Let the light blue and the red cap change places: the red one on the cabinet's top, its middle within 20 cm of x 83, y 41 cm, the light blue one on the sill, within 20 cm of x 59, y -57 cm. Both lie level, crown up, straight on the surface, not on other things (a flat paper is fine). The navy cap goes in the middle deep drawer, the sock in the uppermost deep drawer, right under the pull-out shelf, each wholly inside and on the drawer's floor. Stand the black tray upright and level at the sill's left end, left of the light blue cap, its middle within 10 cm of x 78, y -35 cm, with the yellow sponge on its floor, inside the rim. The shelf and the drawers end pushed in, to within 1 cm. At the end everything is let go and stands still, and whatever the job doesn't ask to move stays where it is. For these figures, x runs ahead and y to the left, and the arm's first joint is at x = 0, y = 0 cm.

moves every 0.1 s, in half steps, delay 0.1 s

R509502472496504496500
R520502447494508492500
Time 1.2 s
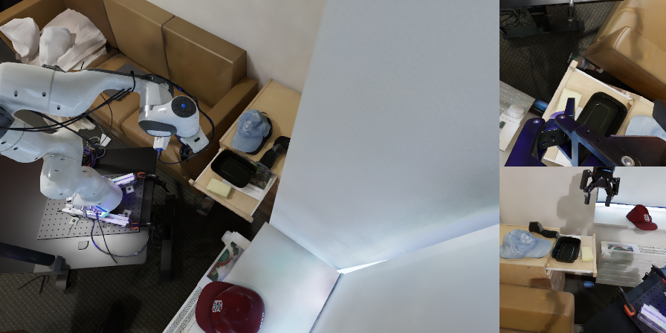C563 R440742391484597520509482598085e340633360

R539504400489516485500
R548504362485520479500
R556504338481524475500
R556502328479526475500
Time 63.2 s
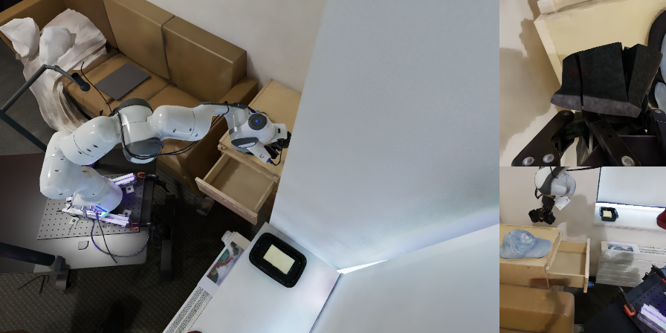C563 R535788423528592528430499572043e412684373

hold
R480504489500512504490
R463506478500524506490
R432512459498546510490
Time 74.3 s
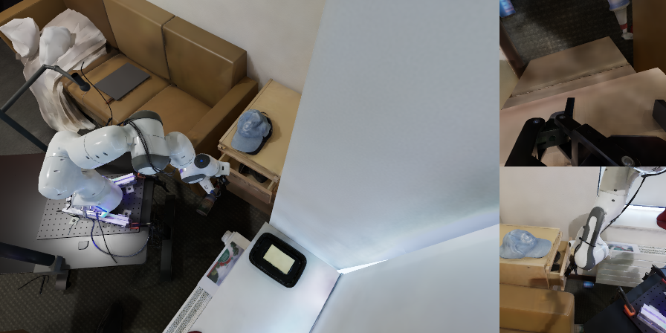C563 R467852413519595526436492576085e417696369

R563514565510502490500
R557512559508502492500
R556512555506502494500
R555510557504502494500
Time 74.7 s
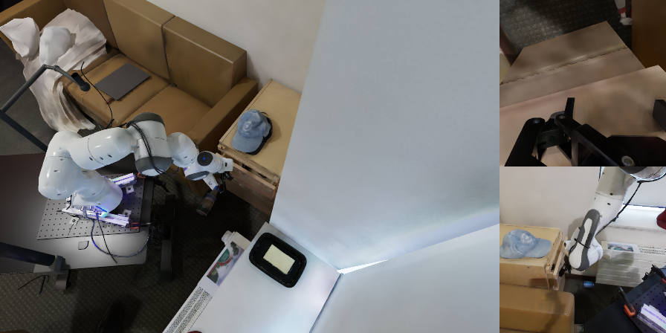C563 R472853420521593529436491576085e417700370

R554510555
R554510555
R546510542
R539510532
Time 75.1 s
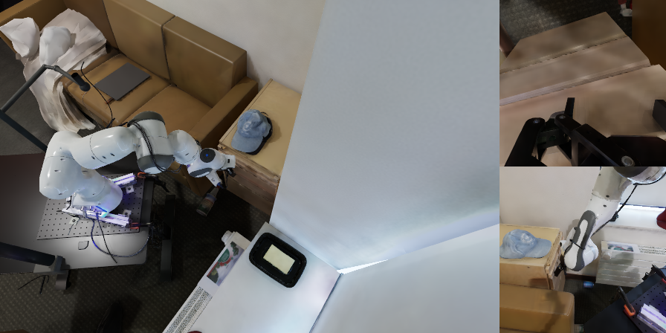C563 R475853426522593530435491576085e417702373

R520514503
R507518482
R503518478
R497518468
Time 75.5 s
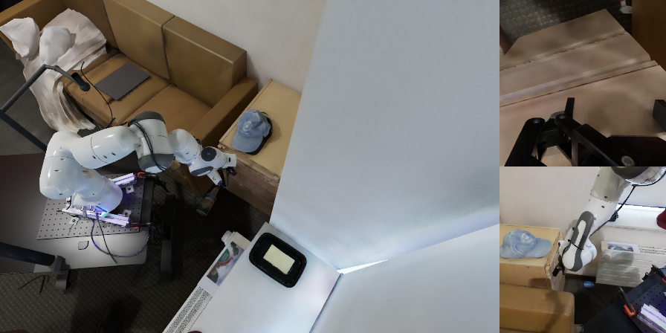C563 R476853426522593530436491576085e417703373

R494516466
R491514468
R493512470
R495510476
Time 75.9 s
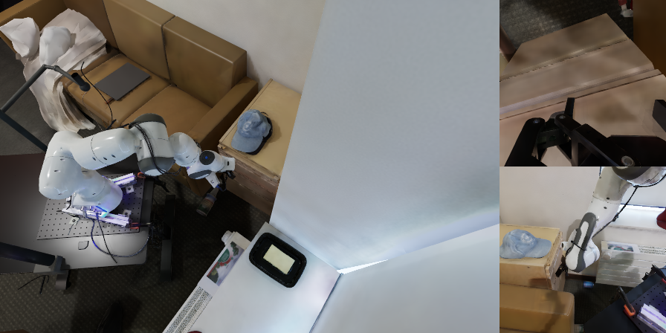C563 R474855421522593529438490578085e418703371

R497508478
R497508480500494498500
R497508478500494498500
R499506480500494496500
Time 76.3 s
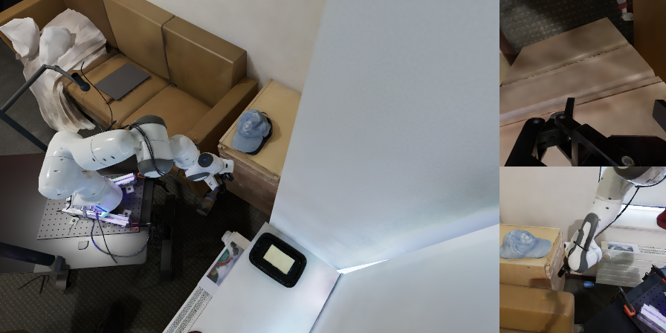C563 R472856419522593529438490578085e418703370

R503506484502494496500
R504504490502496496500
R506504494
R506504498
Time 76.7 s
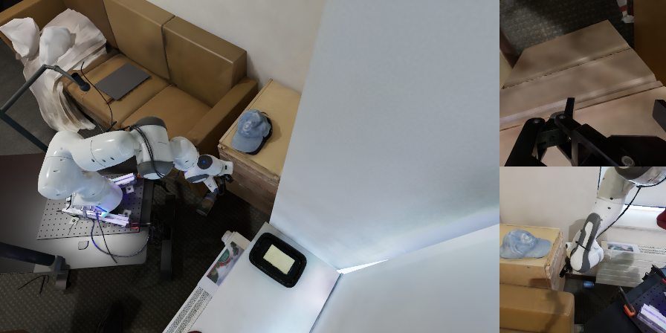C563 R471856417522593529438490578085e418703368

R506504500500494496500
R506504498
R506504498
R506504498
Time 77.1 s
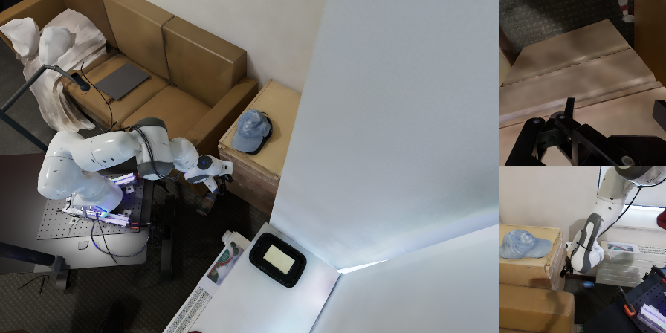C563 R471856417523593530436491576085e418704368

R506504498
R506502500
R506502502
R506502502
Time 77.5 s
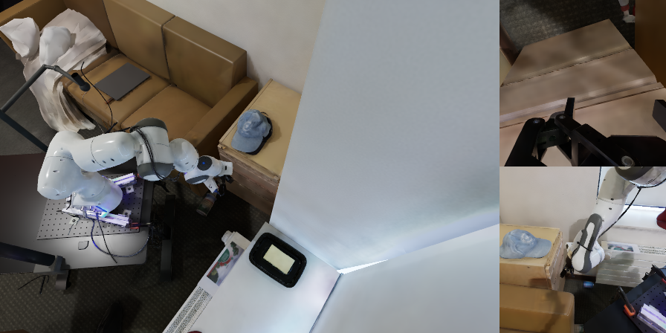C563 R472856417523593530436491576085e418704367

R504502502
hold
hold
hold
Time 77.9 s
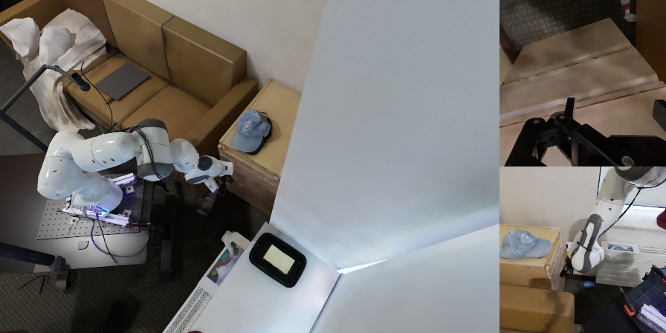C563 R472856417523592530436491576085e418704367

hold
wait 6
R500504498500502500500e500504502
R498518502500506500500e499516512
R494536510500508500500e499534526
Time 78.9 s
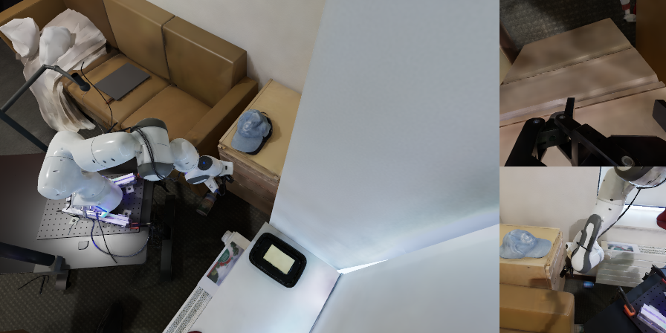C563 R472857417523593530436491576085e418705368

R489556518502512498500e498554544
R485574529504514496500e493576562
R476588535504516494500e489592572
R470594541506514494500e480602577
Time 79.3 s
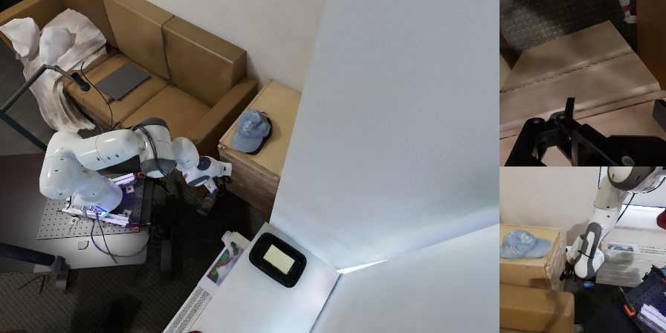C563 R469865419525593528439492579085e417712375

R464594546510512494500e472606579
R460588546512508497500e467606575
R458580542512506497500e463598564
R460568538512504499500e464588552
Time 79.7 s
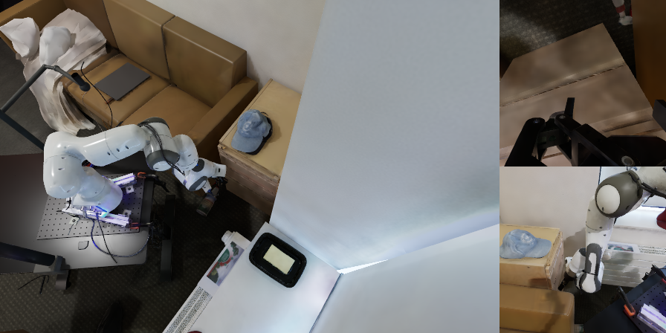C563 R461878425526592530442490581085e414725386

R466554534510502500500e468572539
R479536525510502500500e477554525
R493520514508502500500e488534509
R504508506506504498500
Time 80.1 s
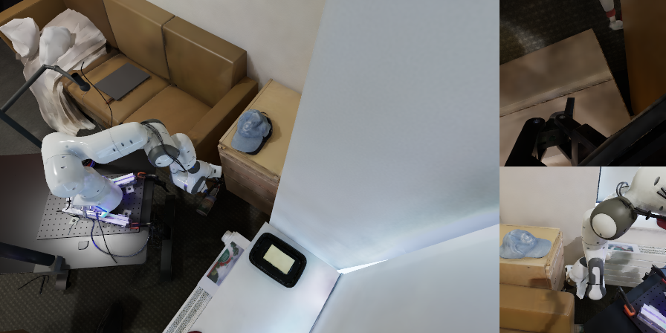C563 R456885429525591533441488580085e410733392

R508502500506504498500
R506500500504504500500
R502500500504504500500
R500500500504504500500
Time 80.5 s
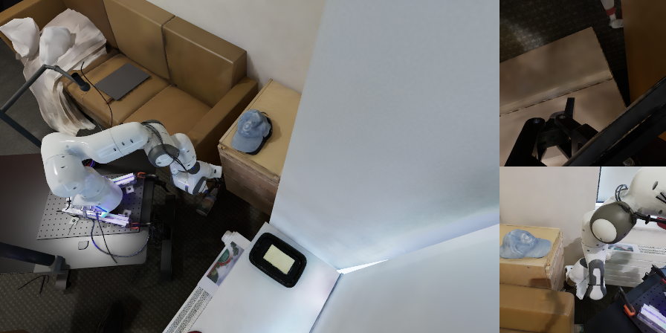C563 R457885429526591533441488580085e409734393

hold
hold
hold
R511502515
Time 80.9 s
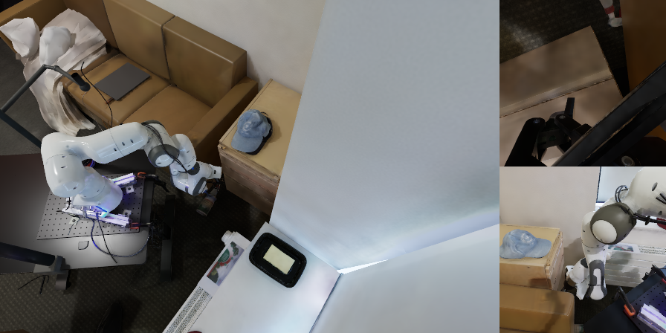C563 R456885429527590534442486580085e409735393

R521502529
R530504539
R532506544e507508480
R528508539e507508478
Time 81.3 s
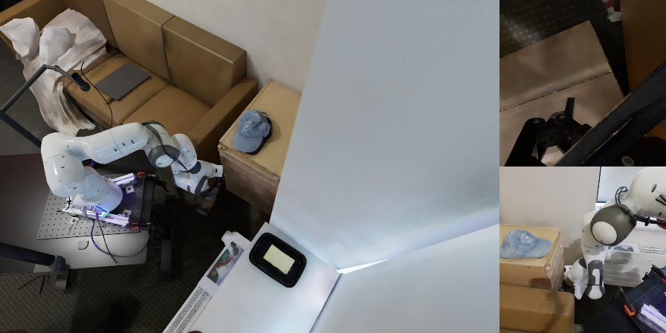C563 R460885434527590535442486580085e409736392

R527508531
R523508517
R518508509
R524508495
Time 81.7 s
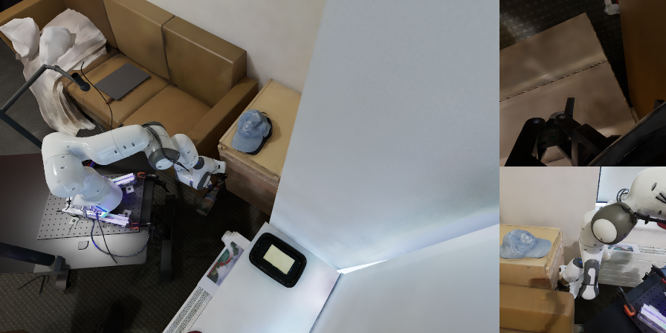C563 R462885438527590535442486580085e409737391

R531506485
R537504478
R541502474
R529502475
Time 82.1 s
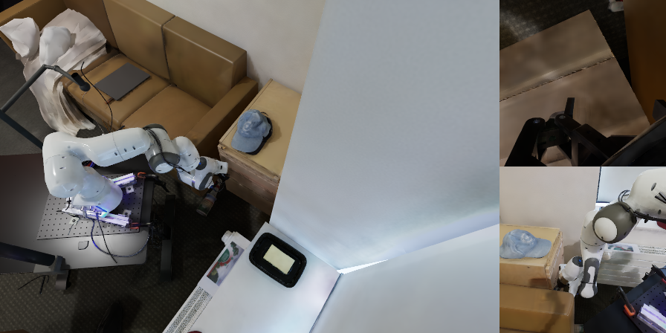C563 R466886436527590535443486581086e410738387

R517502479498498504500
R515502471494500504500
R512502463492500504500
R512500453490500504500
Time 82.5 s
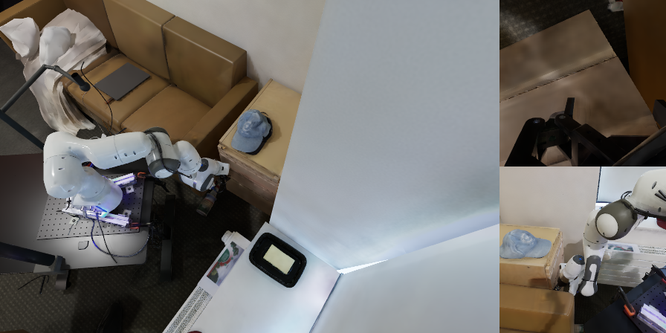C563 R466886436526590536442484580086e412738384

R511500440488500505500
R503500426484500507500
R498498414481500511500
R491496397477502513500
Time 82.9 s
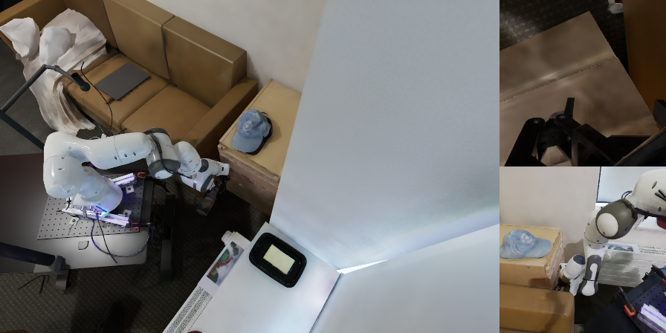C563 R466886435525590536442484580086e412738383

R485492385475502515500
R480490377471502515500
R476488371471502517500
R474486369469502517500
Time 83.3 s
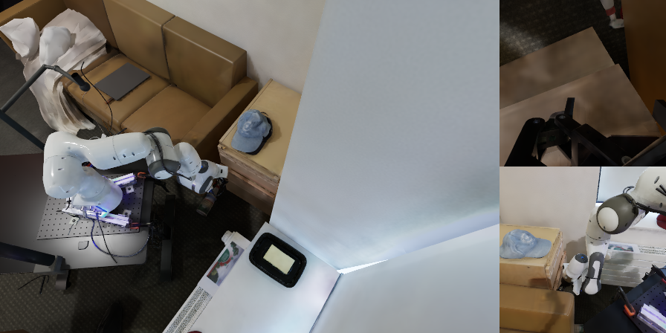C563 R462887429521593532442485580086e413735382

R474486367469502517500
R474484367469500515500
R474482367469500515500
R465482394473502511500
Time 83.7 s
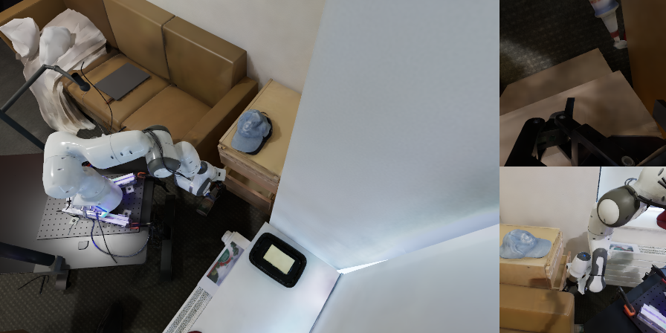C563 R456887420515596525443488581086e415730381

R458482422478502509500
R452482446482502505500
R445478473486502503500
R452462502492502504500
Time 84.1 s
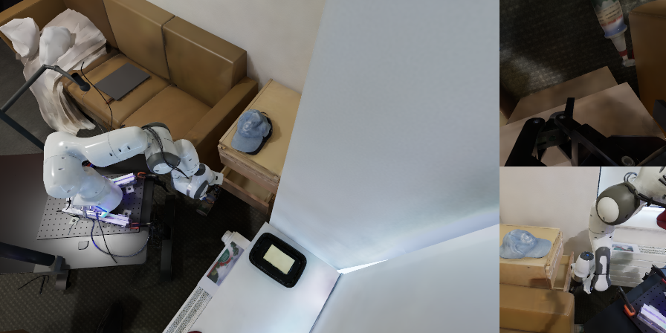C563 R451888411512598517443493582086e415726383

R461448516494502504500
R485420517496502504500
R503398512
R510388506496504504500
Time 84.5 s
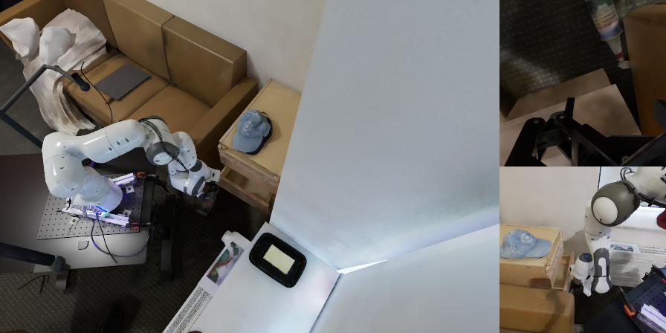C563 R449882415513598517443494582086e413721390

R504390504496504506500
R492406502494502508500
R484422499496500508500
R474444495496500510500
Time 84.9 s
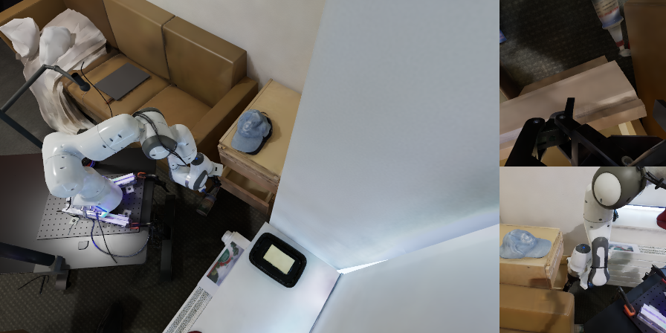C563 R454871417515598516444495582086e413711389

R470462493496500510500
R468474491496500510500
R470480493498500508500
R472480493498498508500
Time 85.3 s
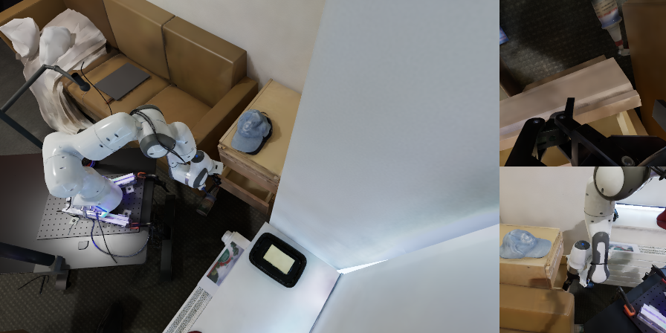C563 R453868417514598515444495583085e413707389

R474480495498498506500
R478480495498498506500
R486484495
R490490496
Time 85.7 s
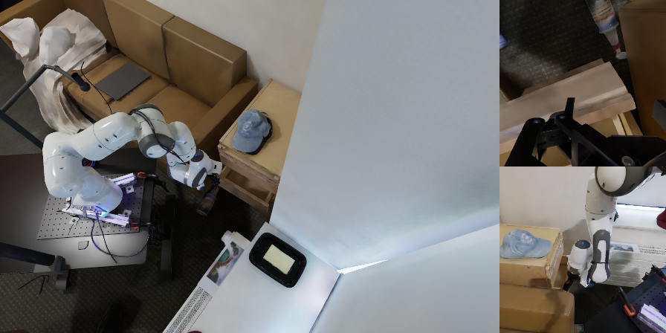C563 R451867416511598515444494583085e413705388

R496496498
hold
R500506500
R502506502
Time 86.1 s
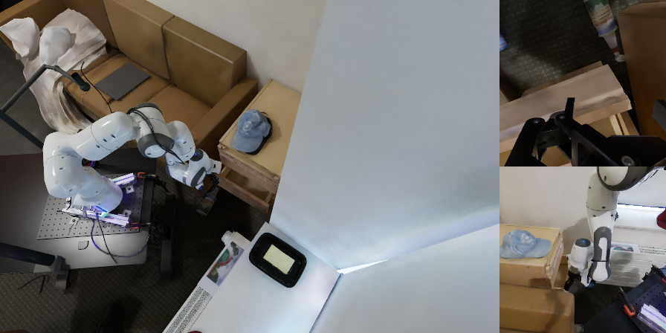C563 R450865416510598514444494582085e414703387

R504506502
R504506502
R504506502
R504506502
R504506502
R504506502
R532506505500488496500
R560506511502478492500
R585506514502468490500
R601506515505462488500
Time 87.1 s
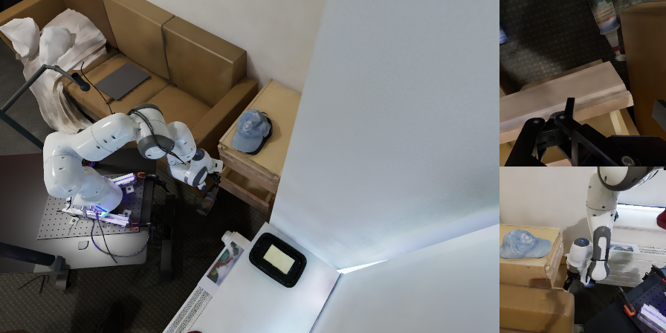C563 R453865417511598515438495579085e414704384

R590508510504468490500
R590510512506466490500
R589514516506464490500
R567514519504472492500
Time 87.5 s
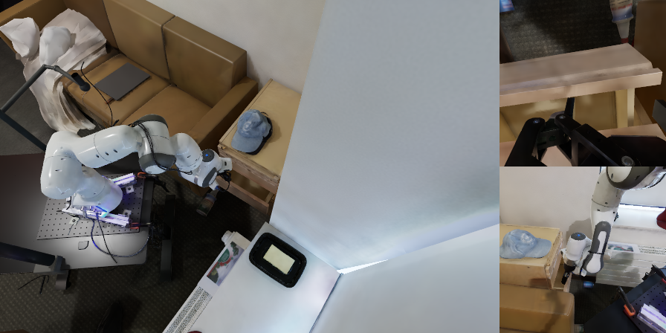C563 R466864418512598518425497566085e418707373

R559520517504478492500
R547528516504480492500
R537552518502484494500
R533572518502490496500
